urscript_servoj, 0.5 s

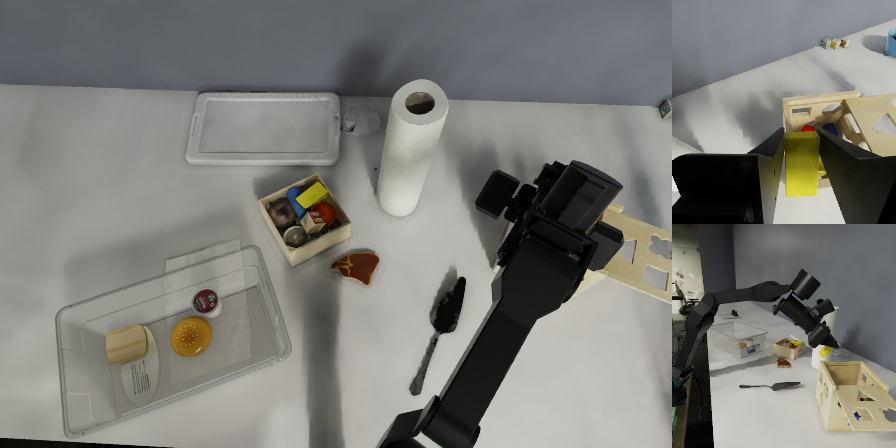R joints -33 119 128 -46 -2 -1, 485 -307 205, 69 -41 -60, -52 -86 -1, 25. Camera 148 -3 779, 45 2 -89, 4 -100 0
servoj([-0.5725, 2.0799, 2.2338, -0.7943, -0.0303, -0.0111])
rq_move(182)

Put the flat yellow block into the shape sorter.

servoj([-0.6990, 2.2768, 2.3171, -0.5770, -0.1093, -0.0697])
rq_move(255)
